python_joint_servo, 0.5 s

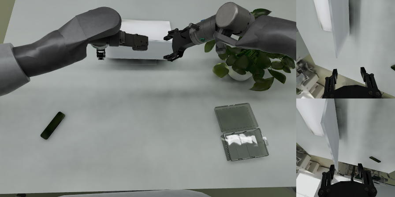R joints 107 34 -126 -77 -120 -8 -38, 555 -74 283, 26 52 -81, -95 1 -30, 59. L joints -96 27 100 -90 2 66 -64, 554 149 295, 48 20 -85, -87 1 -49, 59. Camera 147 3 858, 36 -2 -93, 0 -100 2
right.servo_j([1.869, 0.599, -2.200, -1.352, -2.090, -0.148, -0.660])
right.gripper.move(0.059)
left.servo_j([-1.668, 0.478, 1.748, -1.568, 0.039, 1.156, -1.117])
left.gripper.move(0.059)

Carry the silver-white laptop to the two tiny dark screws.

right.servo_j([1.901, 0.634, -2.200, -1.420, -2.092, -0.173, -0.643])
right.gripper.move(0.060)
left.servo_j([-1.733, 0.518, 1.804, -1.636, -0.069, 1.175, -1.049])
left.gripper.move(0.060)
